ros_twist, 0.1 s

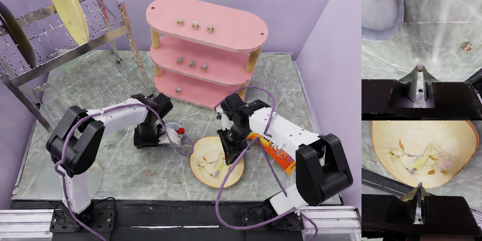R 185 -174 80, -3 19 -98, 27 -94 -19, 8. L 261 136 41, -2 2 -100, -100 3 2, 13. Camera -174 7 947, 51 -2 -86, -1 -100 1

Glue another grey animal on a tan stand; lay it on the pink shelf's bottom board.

right_twist: {linear: {x: -0.022, y: -0.047, z: 0.086}, angular: {x: 0.95, y: 0.19, z: -0.15}}
right_gripper: {position: 0.001}
left_twist: {linear: {x: 0.142, y: -0.249, z: 0.030}, angular: {x: 0.00, y: -0.01, z: 0.37}}
left_gripper: {position: 0.007}
